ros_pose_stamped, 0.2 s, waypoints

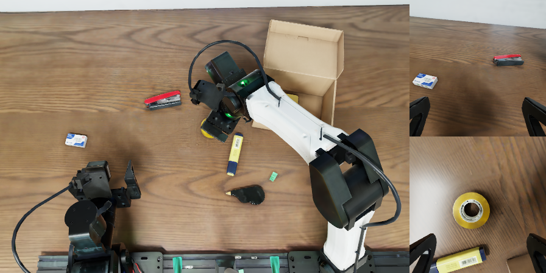R 361 8 80, 15 23 -96, 86 -50 2, 91. L 218 263 138, 93 4 -36, 7 -100 6, 93. Camera 28 37 895, 33 1 -95, -1 -100 -1
right_pose: {position: {x: 0.3606, y: 0.0076, z: 0.0799}, orientation: {x: -0.858, y: -0.495, z: -0.126, w: 0.062}}
right_gripper: {position: 0.0914}
left_pose: {position: {x: 0.2182, y: 0.2635, z: 0.1382}, orientation: {x: 0.823, y: 0.044, z: 0.566, w: 0.006}}
left_gripper: {position: 0.0928}

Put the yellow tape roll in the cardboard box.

right_pose: {position: {x: 0.3544, y: 0.0173, z: 0.0678}, orientation: {x: -0.856, y: -0.496, z: -0.121, w: 0.077}}
left_pose: {position: {x: 0.2182, y: 0.2635, z: 0.1385}, orientation: {x: 0.823, y: 0.044, z: 0.567, w: 0.006}}
